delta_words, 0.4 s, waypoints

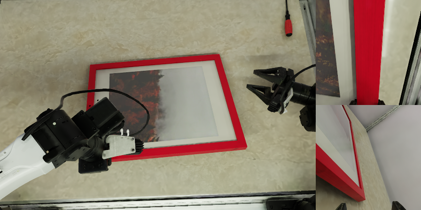R 282 660 244, -94 8 34, 13 -82 55, 50. L -137 634 28, 12 98 -13, 10 -14 -98, 21. Camera 758, 0 97 25, 100 0 0

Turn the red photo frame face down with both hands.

R left 25 down 28 near 17 tipaway 10 ccw 13 open 1 L left 7 up 36 near 2 tipnear 13 cw 1 tipright 1 close 14
